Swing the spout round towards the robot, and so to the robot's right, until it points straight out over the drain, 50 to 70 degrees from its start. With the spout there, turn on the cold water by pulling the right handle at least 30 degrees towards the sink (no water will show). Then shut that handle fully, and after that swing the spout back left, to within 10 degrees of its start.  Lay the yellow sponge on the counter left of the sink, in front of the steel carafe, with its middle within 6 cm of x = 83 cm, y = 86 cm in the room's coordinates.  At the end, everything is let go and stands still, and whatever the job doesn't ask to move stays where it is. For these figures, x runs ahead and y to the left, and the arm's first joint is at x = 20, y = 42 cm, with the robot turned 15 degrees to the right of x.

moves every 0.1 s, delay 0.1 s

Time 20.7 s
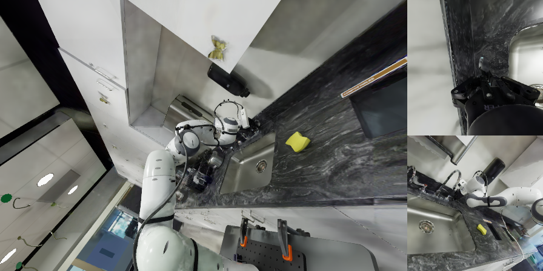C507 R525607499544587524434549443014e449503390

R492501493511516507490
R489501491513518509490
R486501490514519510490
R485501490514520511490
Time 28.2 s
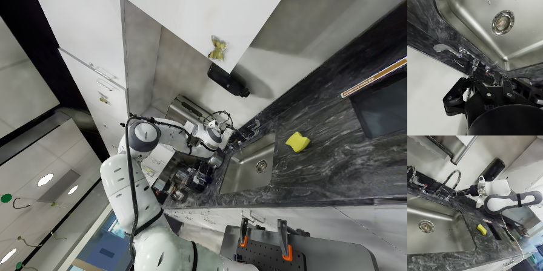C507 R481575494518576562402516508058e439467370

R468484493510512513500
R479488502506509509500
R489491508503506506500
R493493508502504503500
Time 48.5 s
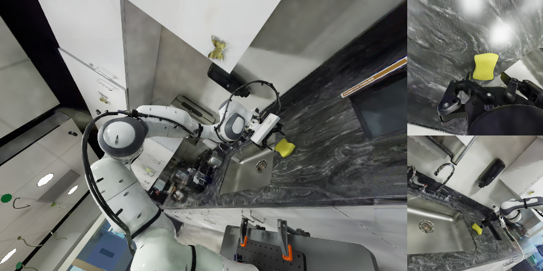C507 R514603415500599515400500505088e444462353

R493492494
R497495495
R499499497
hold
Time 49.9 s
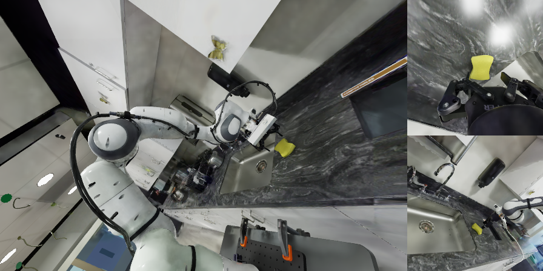C507 R512600413501599514400500504088e442460352

R501501502
R501501501
hold
hold
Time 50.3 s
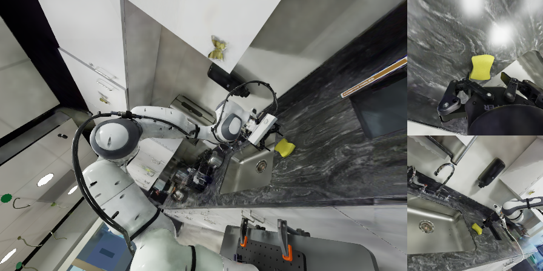C507 R512601414500599514400500504088e442460352

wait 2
R502509501499502500500
R505519502499504500500
R505519502500504500500
R506523503
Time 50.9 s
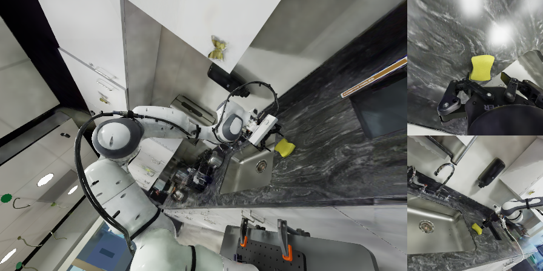C507 R512603414500599514400499506088e444461352

R507523504
R507522504
R506517504
R506514503
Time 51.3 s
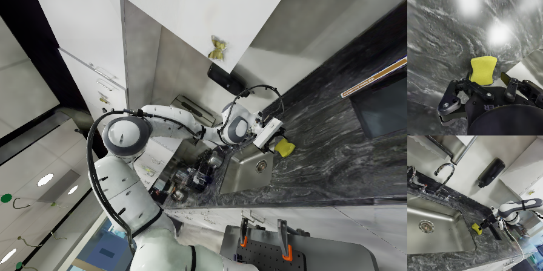C507 R512609414498599514400497507088e447465354

R506512503
R506511502
R505511502
R505512502
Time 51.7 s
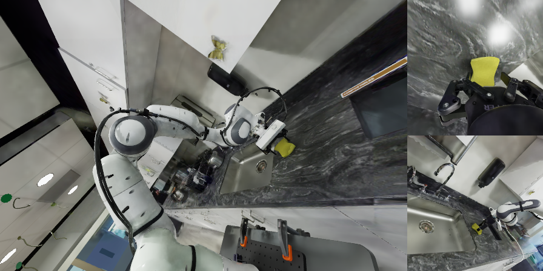C507 R512612415498599514400497507088e449467355

R505512502
R505509501
R506506501
R506503500500500497500
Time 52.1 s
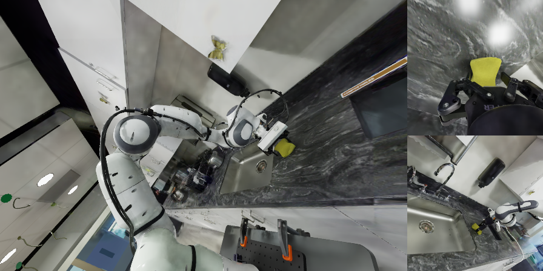C507 R512615416498599514400497507088e451468356

R506502500500500497500
R505501500500501497500
R504501500
R503501500
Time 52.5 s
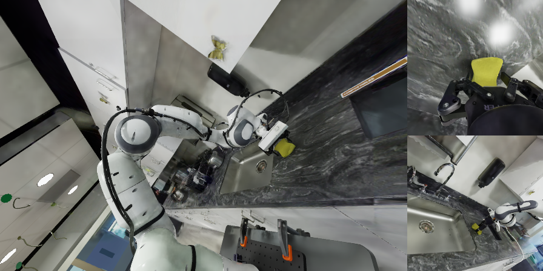C507 R513615416499599514400498508088e451469357

hold
hold
hold
R499500498
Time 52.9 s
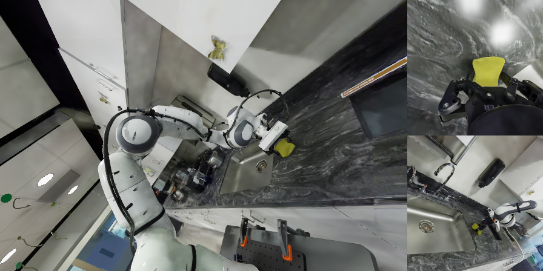C507 R514616416501599514400500508088e451469358

R499500498
R498500499
R498500499
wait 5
R500499500500500500460
R500499500500500500460
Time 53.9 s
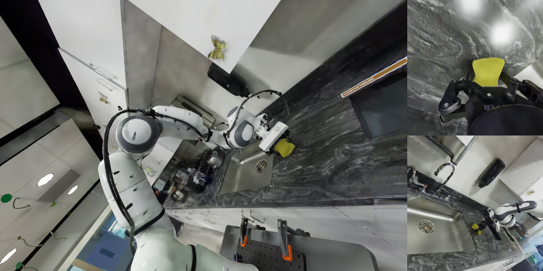C507 R514616416501599514400500508086e451469358

R500499500500500500460
R500499500500500500460
R500499500500499500460
R500499500500499500460
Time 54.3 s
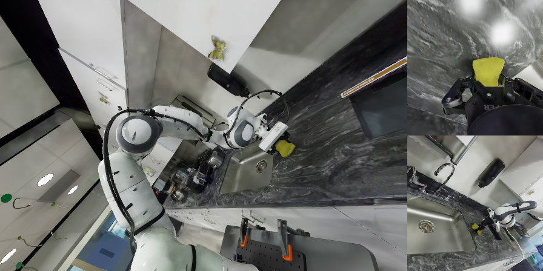C507 R514616416501599514400500508066e451469358

R500499500500500500460
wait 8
R498487501
R495475503
R489463506
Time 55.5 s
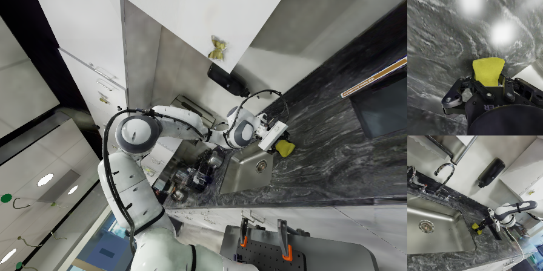C507 R514615416502599514400500508066e450468357

R482456508
R472458513
R465463516
R458474520
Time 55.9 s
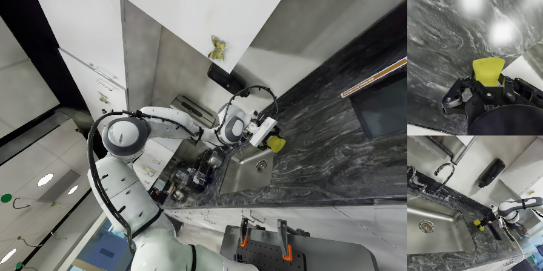C507 R511604420503599515400501508066e444463356

R455483522
R454492522
R455497522
R457499523
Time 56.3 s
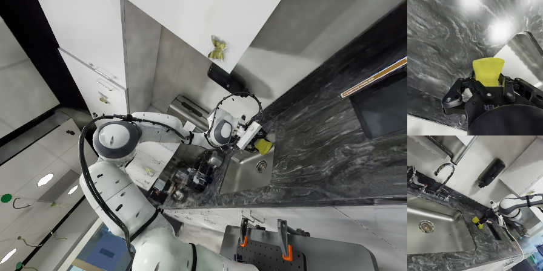C507 R499598428502599515400501508066e437459356

R459499524
R460499525
R460499525
R461499526
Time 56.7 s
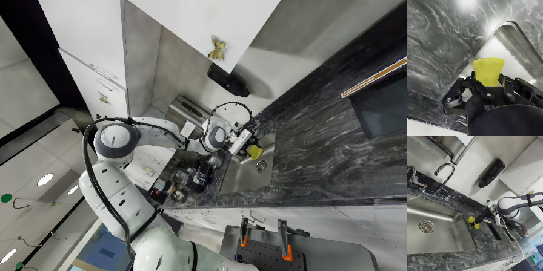C507 R487598436500599514400499508066e433458359

R461499526
R461499526
R461499526
R461499526
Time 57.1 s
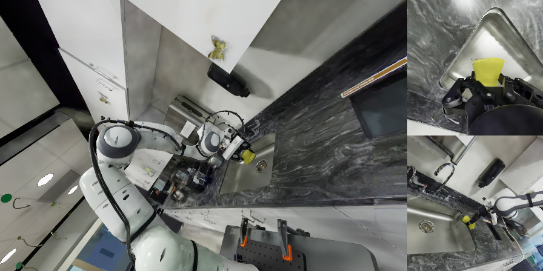C507 R475598444501599514400499508066e429457362

R461499527
R462500527
R462500528
R463500529
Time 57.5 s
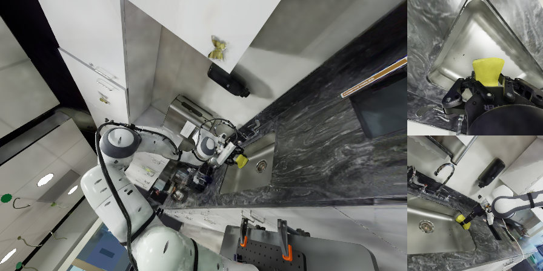C507 R463598452501599514400500508066e425457365

R464500530
R465501532
R465502532
R466504533
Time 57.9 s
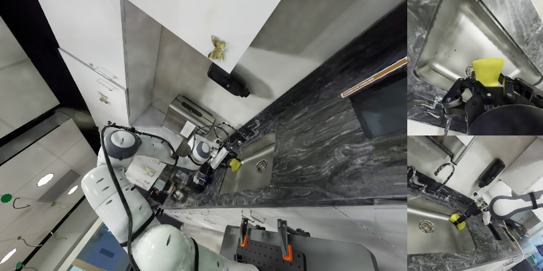C507 R450597460501599514400500508066e421457368

R466507533
R466508533
R466509533
R467509533
